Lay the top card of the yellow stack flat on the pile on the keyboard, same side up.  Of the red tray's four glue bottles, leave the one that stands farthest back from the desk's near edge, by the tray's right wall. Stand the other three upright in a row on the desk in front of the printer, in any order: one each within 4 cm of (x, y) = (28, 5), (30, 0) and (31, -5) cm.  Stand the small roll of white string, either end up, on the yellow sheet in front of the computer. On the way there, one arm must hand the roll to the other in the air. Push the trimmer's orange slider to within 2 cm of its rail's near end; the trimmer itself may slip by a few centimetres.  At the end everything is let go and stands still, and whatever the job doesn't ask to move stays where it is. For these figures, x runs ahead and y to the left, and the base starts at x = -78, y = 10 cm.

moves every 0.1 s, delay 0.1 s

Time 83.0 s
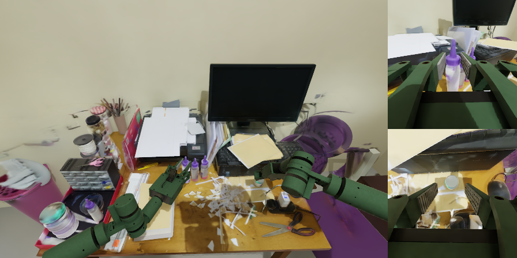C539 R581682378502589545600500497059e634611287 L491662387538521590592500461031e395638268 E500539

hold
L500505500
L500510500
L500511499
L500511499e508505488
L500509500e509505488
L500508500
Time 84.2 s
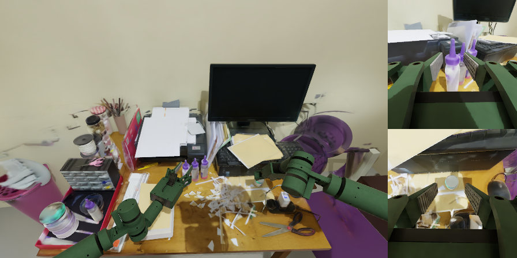C539 R581682378502589545600500497059e634611287 L492668387539520590592500461046e398640264 E500539

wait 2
L498497497
L497493493
L497492492
L497491493
L497490494
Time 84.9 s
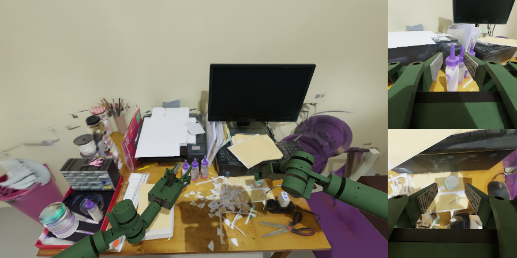C539 R581682378502589545600500497059e634611287 L490665384539520590592500461046e395641262 E500539

L497490494
L498490494e499503493
L498490494e500503492
L497490494
L498490495
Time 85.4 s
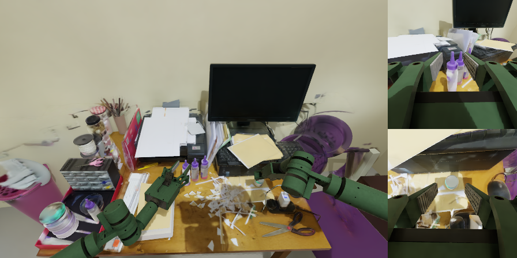C539 R581682378502589545600500497059e634611287 L489659381539520590592500461046e393641260 E500539

L498490495
L497489494
L499494496e501502495
Le504502495
hold
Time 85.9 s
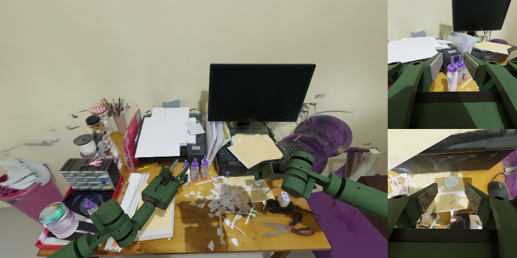C539 R581682378502589545600500497059e634611287 L488655379539520590592500461046e391641260 E500539

hold
hold
hold
hold
hold
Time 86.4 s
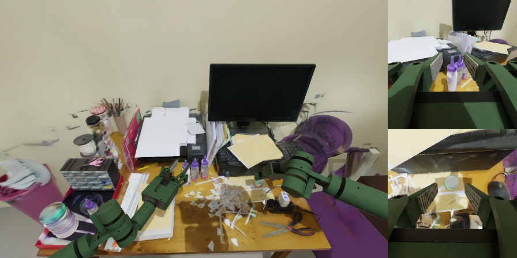C539 R581682378502589545600500497059e634611287 L488655378539520590592500461046e391642259 E500539

hold
hold
hold
hold
hold
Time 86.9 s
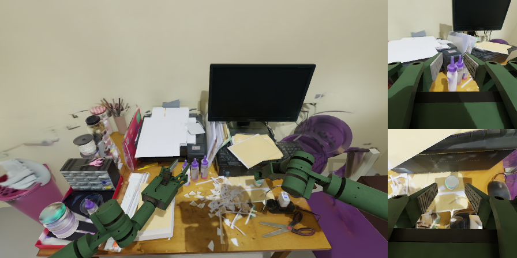C539 R581682378502589545600500497059e634611287 L488655379539520590592500461046e391642259 E500539

hold
hold
hold
hold
hold
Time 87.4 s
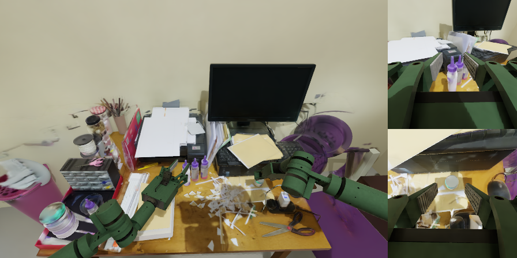C539 R581682378502589545600500497059e634611287 L488655378539520590592500461046e391642259 E500539

done
